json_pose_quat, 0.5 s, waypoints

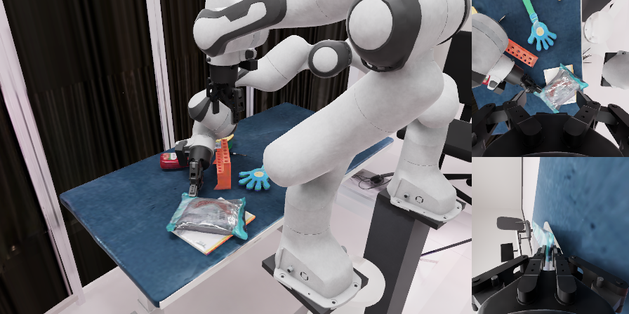R 388 341 51, -67 62 -41, 29 -30 -91, 11. L 327 257 310, 0 0 -100, -100 0 0, 85. Camera -463 809 735, 69 -52 -50, -60 -80 0
{"right": {"position": [0.388, 0.341, 0.051], "rotation": [0.496, -0.774, -0.327, 0.221], "gripper": 0.011}, "left": {"position": [0.327, 0.257, 0.310], "rotation": [0.001, -0.708, 0.706, -0.001], "gripper": 0.085}}

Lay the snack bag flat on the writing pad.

{"right": {"position": [0.383, 0.348, 0.050], "rotation": [0.499, -0.769, -0.334, 0.220], "gripper": 0.000}}
